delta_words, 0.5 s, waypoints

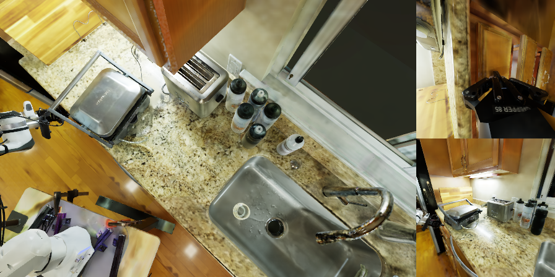R -727 1103 436, 69 56 46, -38 82 -43, 0. Camera 1001, 0 97 25, 100 0 0

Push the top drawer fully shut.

R down 1 away 7 ccw 1 tipleft 1 open 1
